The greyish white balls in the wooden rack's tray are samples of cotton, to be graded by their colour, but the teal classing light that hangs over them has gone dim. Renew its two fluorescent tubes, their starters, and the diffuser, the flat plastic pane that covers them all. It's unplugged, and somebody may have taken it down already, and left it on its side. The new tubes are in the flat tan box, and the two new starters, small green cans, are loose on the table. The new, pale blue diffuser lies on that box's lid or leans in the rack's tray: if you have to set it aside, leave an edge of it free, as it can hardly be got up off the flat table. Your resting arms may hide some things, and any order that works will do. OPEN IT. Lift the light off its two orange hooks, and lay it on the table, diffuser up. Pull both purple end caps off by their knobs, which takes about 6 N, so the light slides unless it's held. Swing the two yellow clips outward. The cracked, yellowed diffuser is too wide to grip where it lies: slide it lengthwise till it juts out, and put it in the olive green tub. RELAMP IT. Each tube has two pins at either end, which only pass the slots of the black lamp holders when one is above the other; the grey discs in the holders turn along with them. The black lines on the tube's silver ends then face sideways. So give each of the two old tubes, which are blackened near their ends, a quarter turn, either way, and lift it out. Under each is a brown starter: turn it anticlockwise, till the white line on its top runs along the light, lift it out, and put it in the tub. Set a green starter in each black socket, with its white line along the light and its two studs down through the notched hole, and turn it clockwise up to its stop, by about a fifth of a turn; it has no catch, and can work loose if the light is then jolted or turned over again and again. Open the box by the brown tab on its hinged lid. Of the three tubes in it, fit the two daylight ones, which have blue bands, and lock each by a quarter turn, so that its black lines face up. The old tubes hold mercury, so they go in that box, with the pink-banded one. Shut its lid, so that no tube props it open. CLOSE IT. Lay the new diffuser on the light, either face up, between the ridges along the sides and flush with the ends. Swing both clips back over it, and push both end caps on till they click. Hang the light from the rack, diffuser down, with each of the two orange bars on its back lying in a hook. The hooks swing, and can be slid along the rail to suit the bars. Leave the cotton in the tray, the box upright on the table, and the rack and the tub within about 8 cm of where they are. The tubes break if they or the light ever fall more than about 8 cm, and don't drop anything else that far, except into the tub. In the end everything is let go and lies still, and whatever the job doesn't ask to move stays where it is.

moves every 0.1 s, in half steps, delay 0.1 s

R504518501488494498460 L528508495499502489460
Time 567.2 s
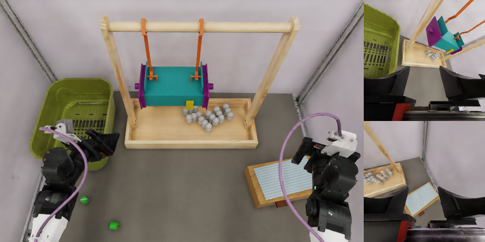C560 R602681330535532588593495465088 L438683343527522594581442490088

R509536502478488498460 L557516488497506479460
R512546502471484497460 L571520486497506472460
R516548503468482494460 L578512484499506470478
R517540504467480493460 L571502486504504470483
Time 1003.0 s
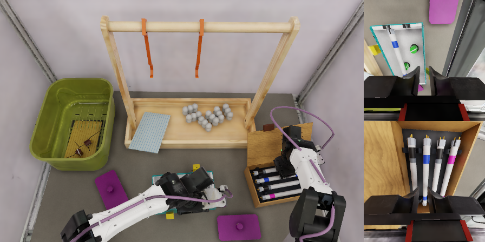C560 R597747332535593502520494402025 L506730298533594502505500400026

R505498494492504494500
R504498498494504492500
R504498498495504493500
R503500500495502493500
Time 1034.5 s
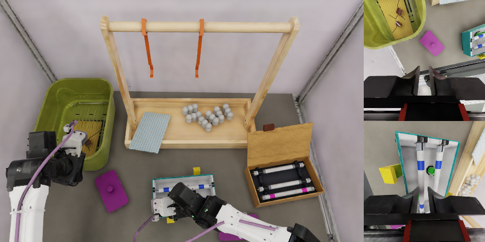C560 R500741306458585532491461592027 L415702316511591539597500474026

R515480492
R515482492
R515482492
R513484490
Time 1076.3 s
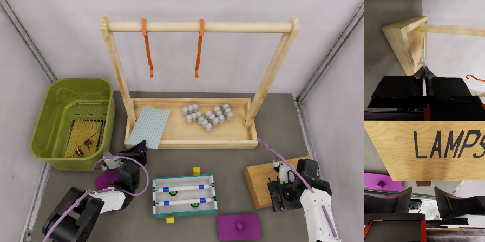C560 R591745300496599515598501518067 L458736362493527596500404527004

R504462501
R507460504
R507462504506498499500
R506466502
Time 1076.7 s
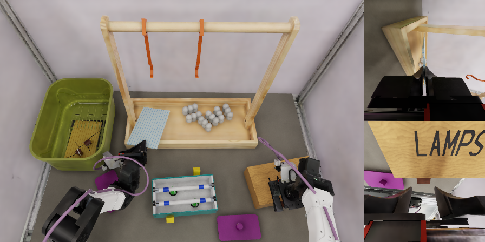C560 R591742300496599516598501518067 L458736362493527596500404527004

R504474501
R503478503
R503480503
R503480503
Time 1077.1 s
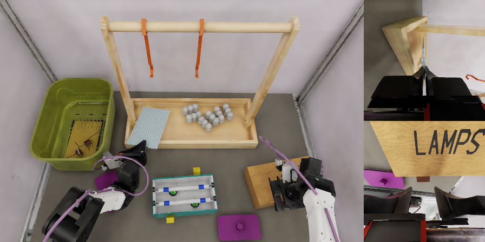C560 R591740300496599516599501517067 L458736362493527596500404527004

R505480504
R503482505
R500490503
R497498500
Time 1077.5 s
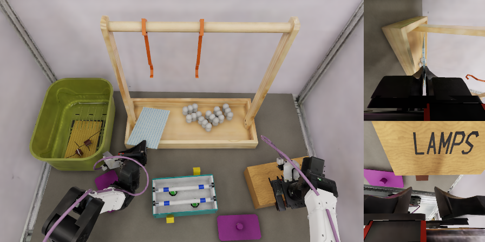C560 R592738300497598518598500518067 L458736362493527596500404527004

hold
hold
hold
hold
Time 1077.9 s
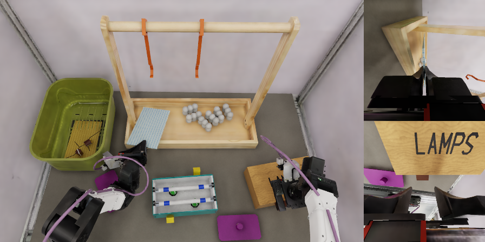C560 R592738300496598518598501519067 L458736362493527596500404527004

hold
R480478493501486506500 L503480471493500505490
R459456487501470511500 L508460444485502508497
R450454492505462512500 L510438428486508507497
R448462503508460512500 L514418426496514502497
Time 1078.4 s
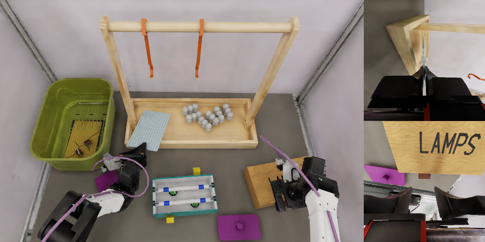C560 R590735300493598518597503524067 L460734358495530595503405530004

R450482507508462512500 L509430432499516502497
R462494508504470511500 L506472445493514505497
R460494511507468511500 L514488439493524505497
R453490513508464512500 L522484430497534503497
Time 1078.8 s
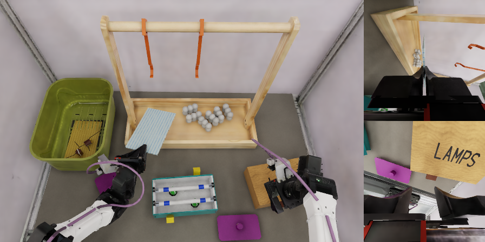C560 R584731300485597520591506540067 L462720349502526596501403526004

R453488513508466509500 L521484431500536503497
R446484515511460512460 L524472427506542502497
R440482515513456513460 L526472425510550500497
R432480516513450516462 L524482418509556502497
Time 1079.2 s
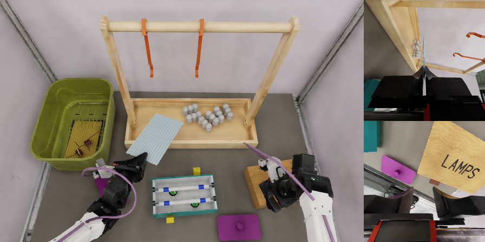C560 R577730302476595521582508557029 L465715338521523595503403523004

R428480518513448516490 L522486417512562502497
R426480517514446517494 L520488426512562502497
R428482515512446517500 L524494427513566503497
R428486515510446519500 L526496428514568502497
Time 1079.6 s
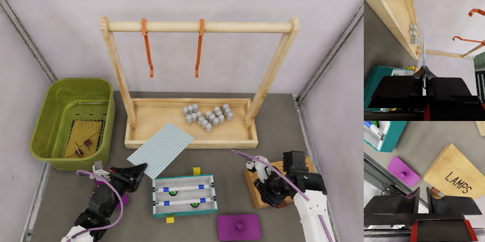C560 R569727305466592520567508574020 L465714329542519589506402519004

R428486515510446519500 L526492428517568501497
R426488514510446519500 L525490430521568499497
R426488511509444518500 L522486430524568499497
R424486513510444519500 L521492431524568499497
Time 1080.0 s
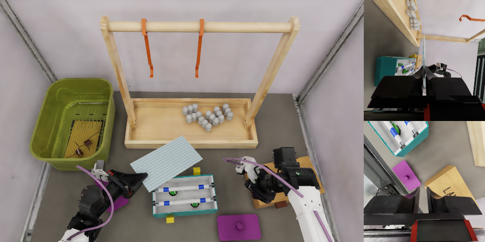C560 R558725308454588515542507591020 L467714320567515573508401512004

R424486513509444518500 L518502432521568499497
R424486510509444520500 L517508433521566499497
R425486508509444520500 L511512434524566499497
R425488515510448519500 L506522445523558501497
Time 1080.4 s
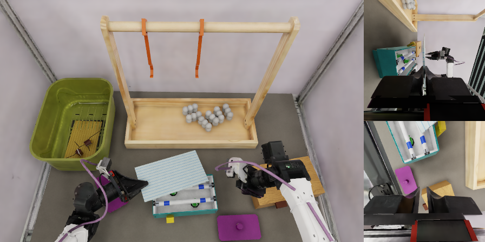C560 R548722311445583506516503599020 L469716314585510552508400505004

R424488520512450517500 L501534454521552499497
R426510517508462515500 L500542469516536500497
R435530509505472512500 L498540480510522500497
R446544502501484508500 L497534487509510502497
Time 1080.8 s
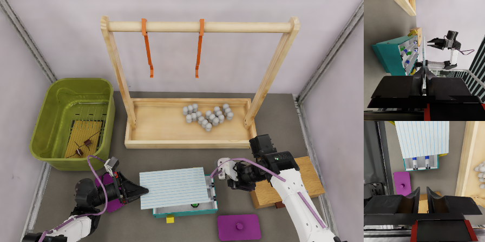C560 R539722314440580500496498600020 L469723310593508536508400502004

R460542501499490507500 L497518495509506502497
R470546496495494506500 L495518496506502502497
R475544492493496505500 L495520496
R476544488492498504500 L495522496
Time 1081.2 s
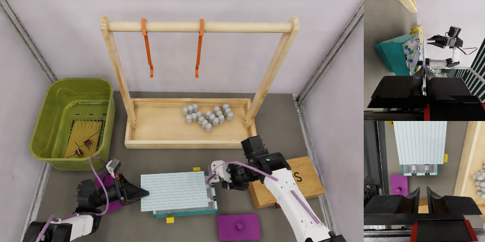C560 R536725315439580499492495600020 L469725309593507535508400499004

R477542486490498502500 L495522496499502502497
R479538488490500502500 L496518499
R482538487490500502500 L497518497
R482540485489500501500 L495518496499502502497
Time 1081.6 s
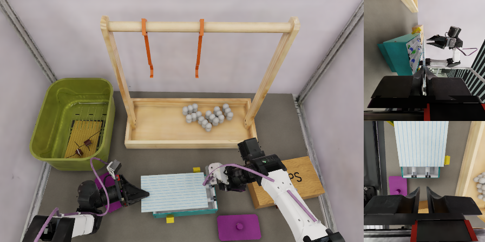C560 R534728314439579498491495599020 L469728309593507535508400499004

R482540485489500501500 L495520496
R483534486489502501500 L495514496
R487530487489502501500 L495512496
R492524488490502502500 L495508496
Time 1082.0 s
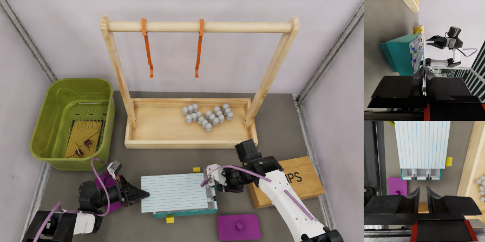C560 R533730314439579497490496599020 L469729309593508535508400500004

R492524488489502501500 L495508496
R493524486489502501500 L495508496
R493524486489502501500 L495508496
R493520486492500501500 L498508496
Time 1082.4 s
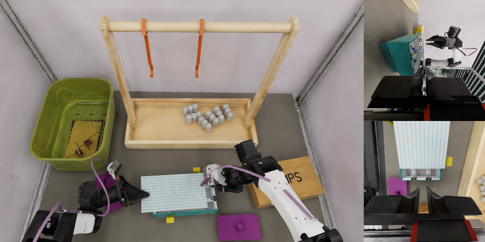C560 R533732313439579496491498600020 L469729309593507535508400499004

R492510491 L498508496
R493502496 L500506497
R496498499 L500504497
hold
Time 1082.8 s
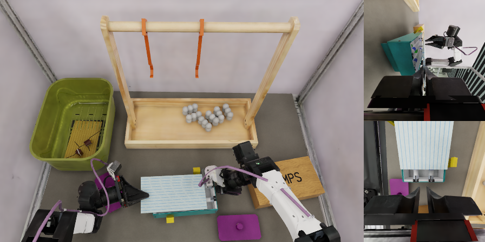C560 R532734312439579495491500600020 L469730309594508534509400499004

hold
hold
hold
hold
